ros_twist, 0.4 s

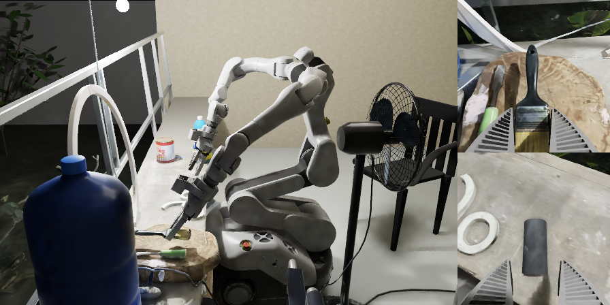R 519 -91 77, 39 15 -91, 37 -93 0, 71. L 616 568 120, 56 -10 -83, -18 -98 0, 53. Camera 558 1842 877, -11 -93 -34, -99 11 0

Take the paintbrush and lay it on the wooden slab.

right_twist: {linear: {x: 0.011, y: 0.006, z: -0.027}, angular: {x: 0.00, y: 0.00, z: 0.00}}
right_gripper: {position: 0.072}
left_twist: {linear: {x: -0.001, y: 0.000, z: -0.019}, angular: {x: 0.00, y: 0.00, z: 0.00}}
left_gripper: {position: 0.048}
